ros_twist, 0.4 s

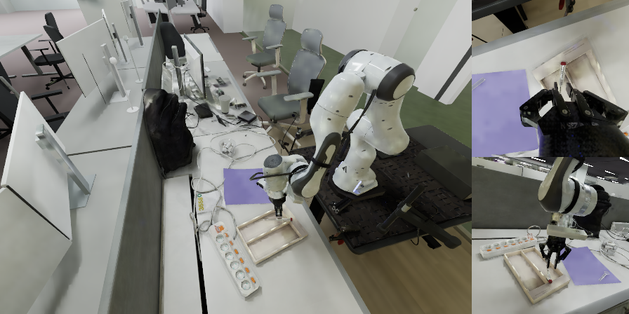R 417 80 67, -19 9 -98, 35 94 1, 28. Camera 746 550 931, -18 -71 -68, -97 25 -1

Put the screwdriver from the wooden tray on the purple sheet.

twist: {linear: {x: 0.001, y: -0.001, z: -0.001}, angular: {x: 0.00, y: 0.00, z: 0.00}}
gripper: {position: 0.027}
